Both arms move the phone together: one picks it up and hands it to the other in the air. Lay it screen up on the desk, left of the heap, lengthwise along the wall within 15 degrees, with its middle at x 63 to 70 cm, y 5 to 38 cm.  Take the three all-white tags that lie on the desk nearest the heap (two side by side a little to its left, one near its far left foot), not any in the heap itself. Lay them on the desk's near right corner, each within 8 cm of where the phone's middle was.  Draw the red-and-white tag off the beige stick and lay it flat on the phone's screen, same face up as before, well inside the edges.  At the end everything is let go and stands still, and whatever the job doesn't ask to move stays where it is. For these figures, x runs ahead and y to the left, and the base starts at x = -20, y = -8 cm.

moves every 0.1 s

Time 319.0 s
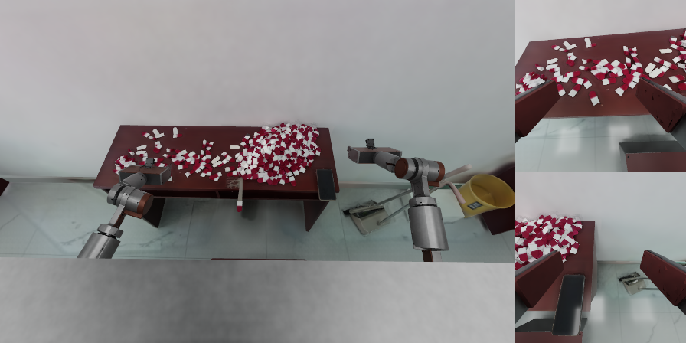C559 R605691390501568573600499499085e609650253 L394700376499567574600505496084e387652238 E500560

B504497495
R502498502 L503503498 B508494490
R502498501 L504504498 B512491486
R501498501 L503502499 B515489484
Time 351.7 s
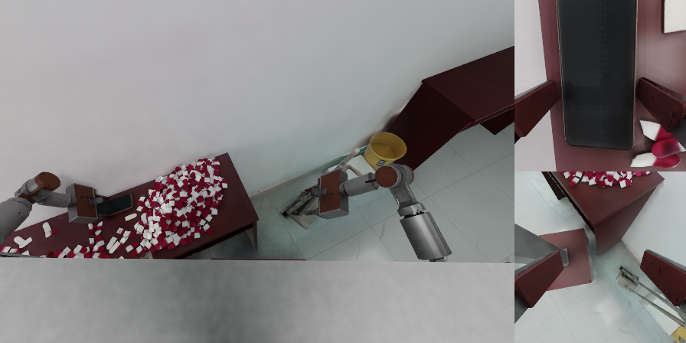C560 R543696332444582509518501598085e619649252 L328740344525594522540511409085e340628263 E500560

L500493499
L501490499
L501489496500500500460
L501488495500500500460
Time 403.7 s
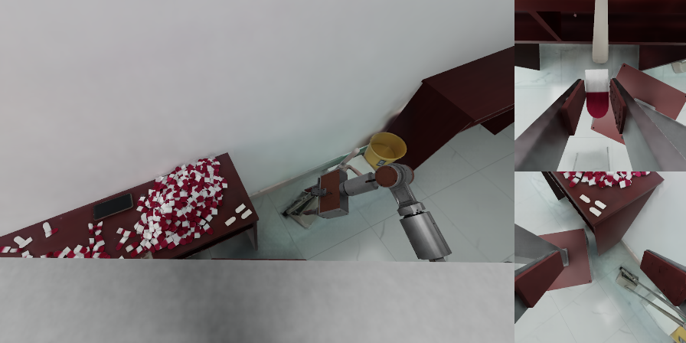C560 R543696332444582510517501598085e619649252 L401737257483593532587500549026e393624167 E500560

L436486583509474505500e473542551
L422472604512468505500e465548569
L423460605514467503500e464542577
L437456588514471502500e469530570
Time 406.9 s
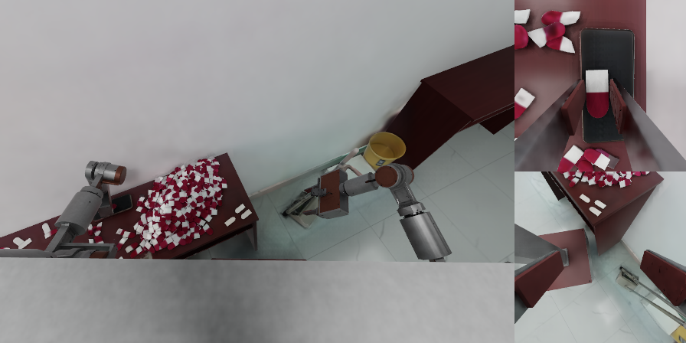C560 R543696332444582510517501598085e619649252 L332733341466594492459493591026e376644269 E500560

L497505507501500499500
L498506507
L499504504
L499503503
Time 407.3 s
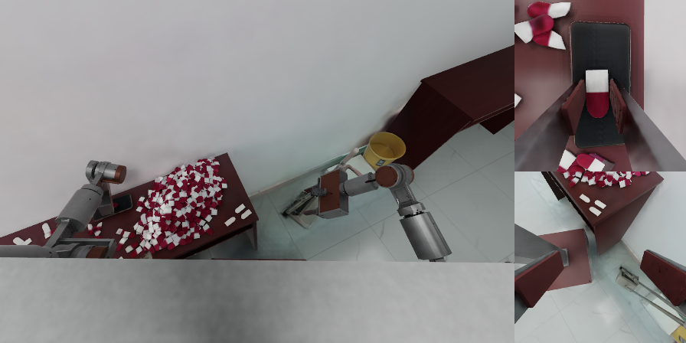C560 R543696332444582510517501598085e619649252 L331736343467594493459492591026e375643272 E500560

L499505503
L499505502
L500504501
hold
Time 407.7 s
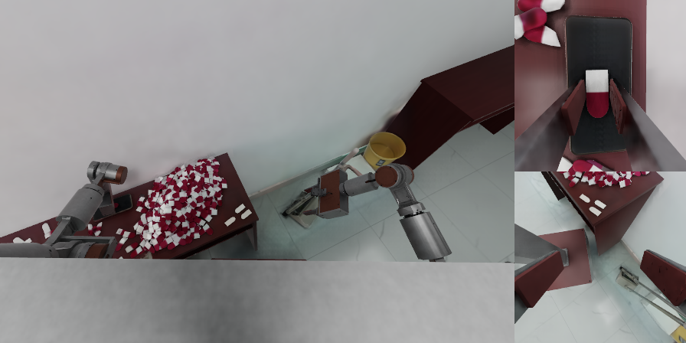C560 R543696332444582510517501598085e619649252 L331737344467594493459492591026e375642273 E500560

hold
hold
hold
L500500500500500500514
L500500500500500500509
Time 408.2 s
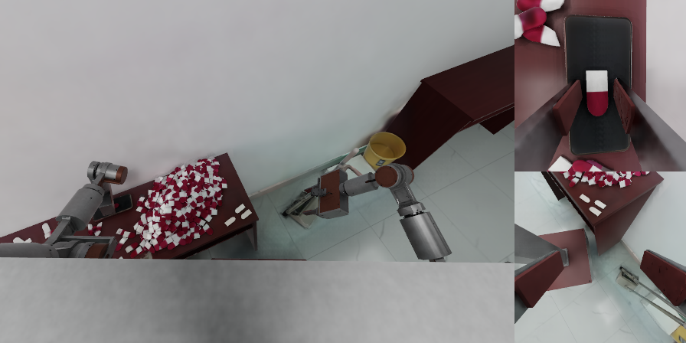C560 R543696332444582510517501598085e619649252 L331737344467594493459492591035e375642273 E500560

hold
hold
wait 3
L500498500
L500496500
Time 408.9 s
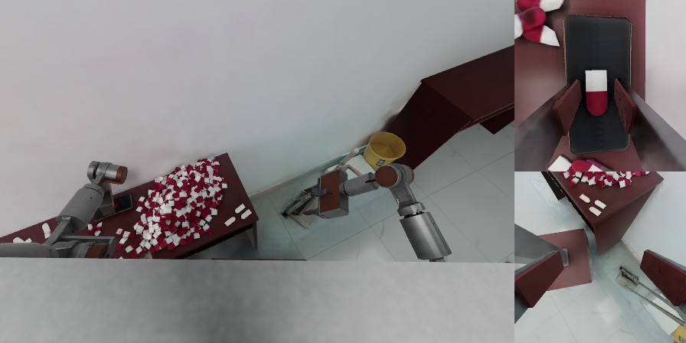C560 R543696332444582510517501598085e619649252 L331737344467594493459492591035e375642273 E500560

L500492499
L500489499
L501489497500500500540
L502489496500500500540
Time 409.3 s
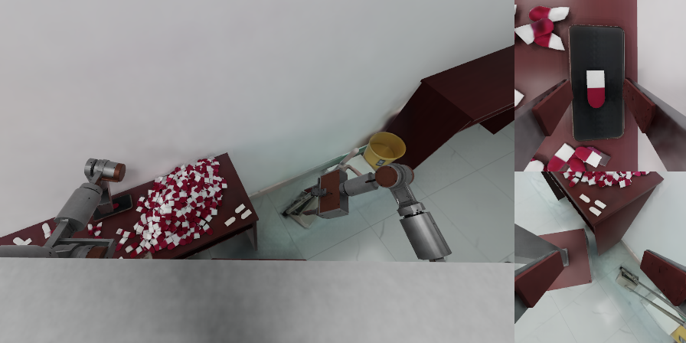C560 R543696332444582510517501598085e619649252 L331732344466594494459492591064e375643271 E500560

L501492497500500500530
L501495498500500500509
L500498498
L500499499
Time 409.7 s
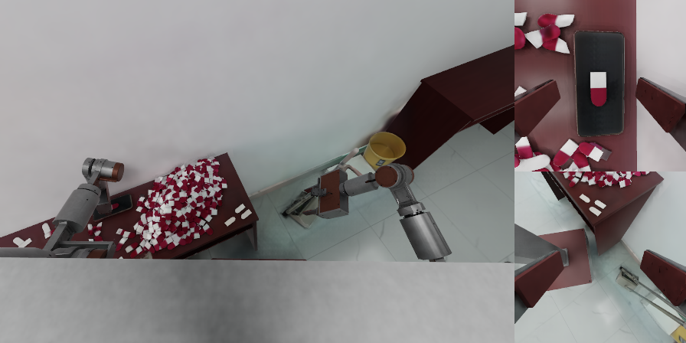C560 R543696332444582510517501598085e619649252 L332730343466594494459492591083e375643270 E500560

hold
hold
hold
L501497497e500500498
L505487491498500500500e502503492
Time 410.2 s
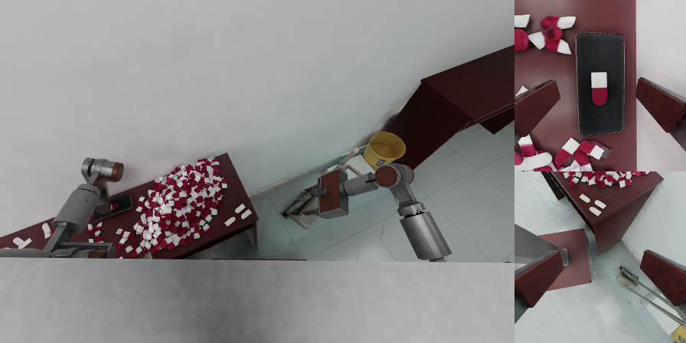C560 R543696332444582510517501598085e619649252 L332729342466594493459492591083e375644268 E500560

L510476482497500499500e504506485
L513469475497500499500e505508479
L513468470496500499500e505508477
L511472472497500498500e505506481
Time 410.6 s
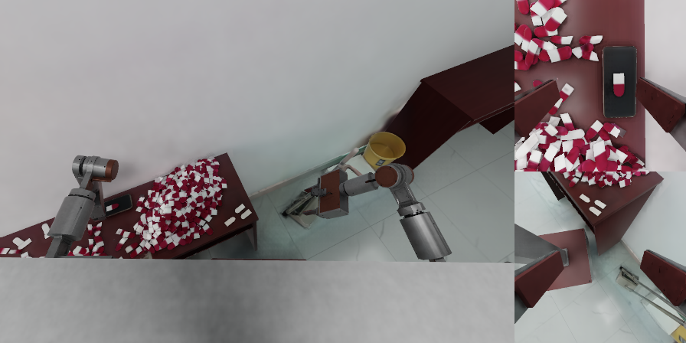C560 R543696332444582510517501598085e619649252 L337716332468594488460497591083e377647261 E500560

L506482481e503504487
L503494492e501501495
hold
hold
